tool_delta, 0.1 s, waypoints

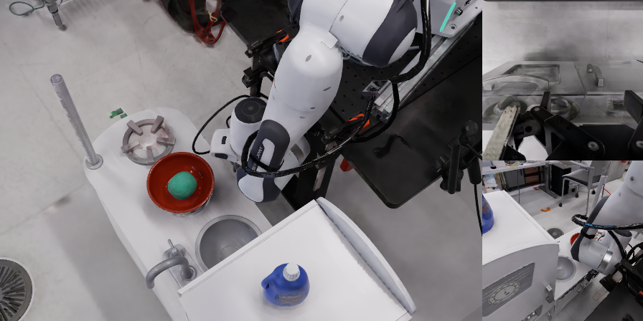R 17 1407 668, 0 100 0, 58 0 -81, 88. Camera 1381, 0 89 46, 100 0 0

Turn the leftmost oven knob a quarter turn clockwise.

R493496519502497501500
